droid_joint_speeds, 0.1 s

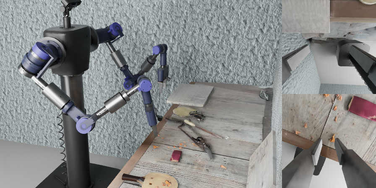R joints 140 -83 -102 -78 17 111 7, 558 -172 79, 21 9 -97, 36 -93 -1, 28. L joints 58 82 -91 -108 -12 140 -19, 416 473 105, 0 2 -100, -1 -100 -2, 89. Camera 1009 -1686 881, -31 89 -34, 94 33 0

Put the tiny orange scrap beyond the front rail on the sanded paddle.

[0.15, -0.49, -0.23, 0.30, -0.25, -0.10, 0.35, 0.69, 0.00, 0.00, 0.00, 0.00, 0.00, 0.00, 0.00, 0.01]
